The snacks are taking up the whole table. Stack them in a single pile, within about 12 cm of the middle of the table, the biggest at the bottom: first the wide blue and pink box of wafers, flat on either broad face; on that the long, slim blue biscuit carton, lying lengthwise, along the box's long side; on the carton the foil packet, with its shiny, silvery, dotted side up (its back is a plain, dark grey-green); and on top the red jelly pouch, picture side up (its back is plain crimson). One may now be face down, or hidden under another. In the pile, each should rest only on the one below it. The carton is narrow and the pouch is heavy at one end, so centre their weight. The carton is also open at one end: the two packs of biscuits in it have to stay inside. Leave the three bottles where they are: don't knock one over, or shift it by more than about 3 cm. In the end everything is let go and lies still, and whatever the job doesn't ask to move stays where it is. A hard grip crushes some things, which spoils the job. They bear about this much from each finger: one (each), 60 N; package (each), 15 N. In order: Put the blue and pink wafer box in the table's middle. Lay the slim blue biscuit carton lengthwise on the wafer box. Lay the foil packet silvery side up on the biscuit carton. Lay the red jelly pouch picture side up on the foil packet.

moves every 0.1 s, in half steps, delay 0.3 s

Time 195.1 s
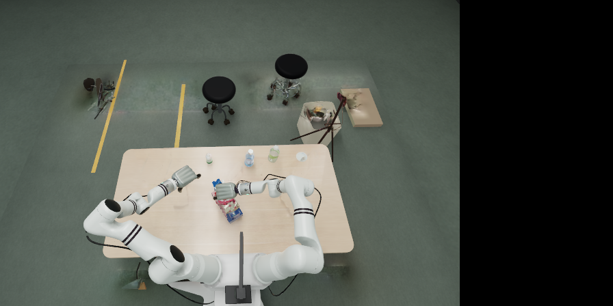C559 R494810368508600501401508485081e568715341 L448782371500600500574500567097e403685306

R500544502
R504548496
R504538496
R500518500500500500528
R502508498500500498528
R502502500500500500514
hold
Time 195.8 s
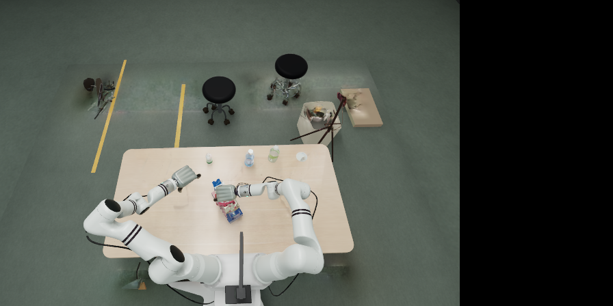C559 R494819369508600501402508485083e566721340 L448782371500600500574500567097e403685306

hold
R502504500
R502504500
R502490500
R502478500
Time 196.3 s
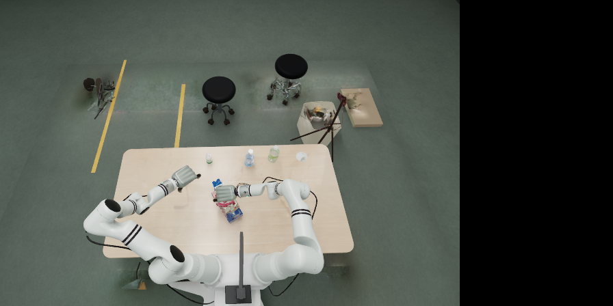C559 R494819369508600501402508484097e566721340 L448782371500600500574500567097e403685306

R498450502
R496430504
R522422504502506502500
R552426501502510500500
R570456499500516500500
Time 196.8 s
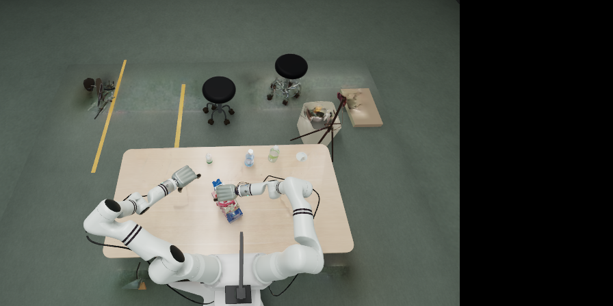C559 R494811368508600500402508484097e570714340 L448782371500600500574500567097e403685306

R572480499500520502500
R572494493498522502500
R568494497500524504500
R570496495500524504500
R572498493498526502500
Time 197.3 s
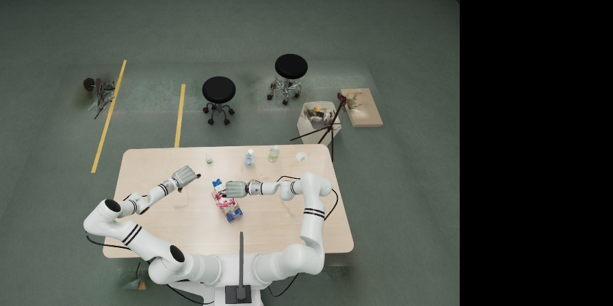C559 R510801367508600501400508497097e583703336 L448782371500600500574500567097e403685306

R542498497498516502500
R542498497498516504500
R560496495502520504500
R574498492500524502500
R544498495498514502500
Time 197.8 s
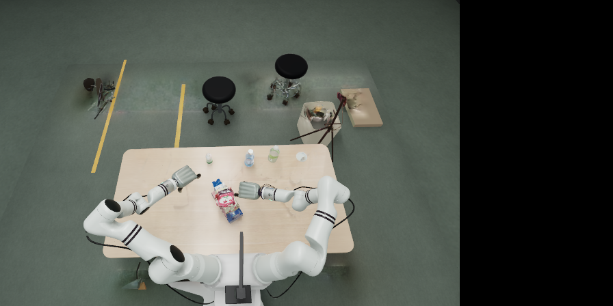C559 R525800365505600500401505514097e596702330 L448782371500600500574500567097e403685306

R544498497500514502500
R560496495502520502500
R574500492500524502500
R544498495500514502500
R544498495500514502500
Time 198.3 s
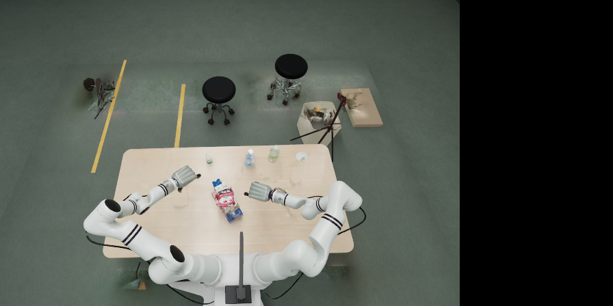C559 R540800364504600500405504531097e604702324 L448782371500600500574500567097e403685306

R558496495502520504500
R570500493500522502500
R546498495500514502500
R536498497502512502500
R534498497502512502500
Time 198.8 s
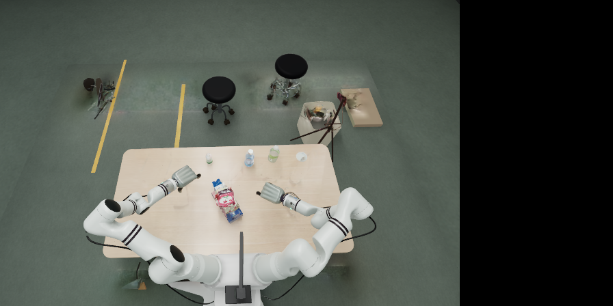C559 R555800362502600499411502546097e611702317 L448782371500600500574500567097e403685306

R536498495500512502500
R528496497500508502500
R522498498500506500500
R518500500500506500500
R516500500500506500500
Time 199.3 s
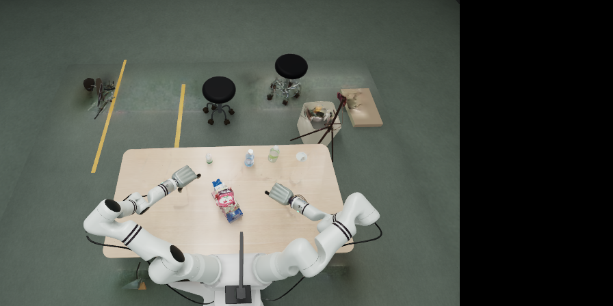C559 R563799361500600500416500554097e614701312 L448782371500600500574500567097e403685306

R516498500500506500500
R516498500
R516498500502504500500
R510498500
R504500500
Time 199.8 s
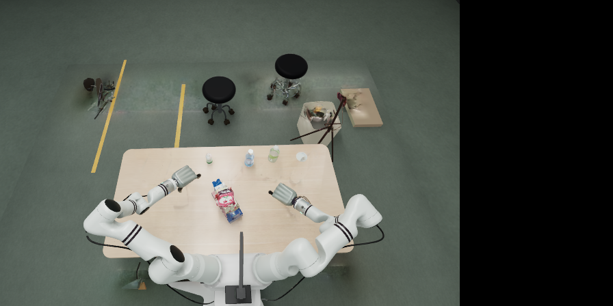C559 R567799360500600499418500558097e615701311 L448782371500600500574500567097e403685306

hold
hold
hold
hold
hold
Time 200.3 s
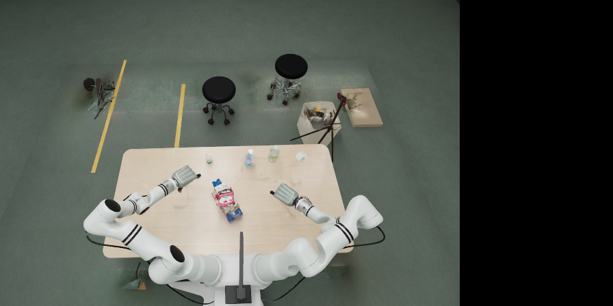C559 R569799360500600500419500559097e616701310 L448782371500600500574500567097e403685306

hold
hold
hold
hold
hold
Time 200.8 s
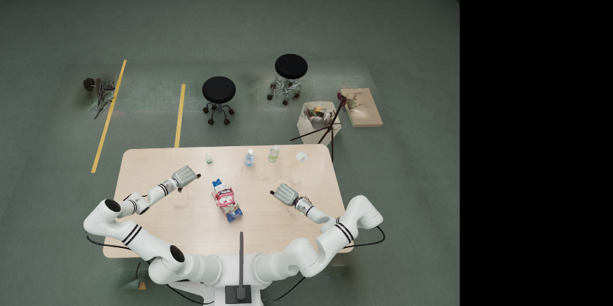C559 R569799360500600500419500559098e616701310 L448782371500600500574500567097e403685306

hold
hold
hold
hold
hold
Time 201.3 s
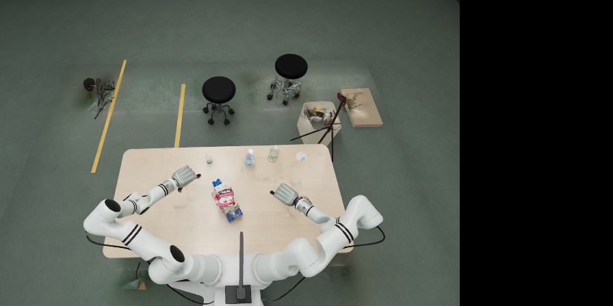C559 R569799360500600500419500559098e616701310 L448782371500600500574500567097e403685306

done
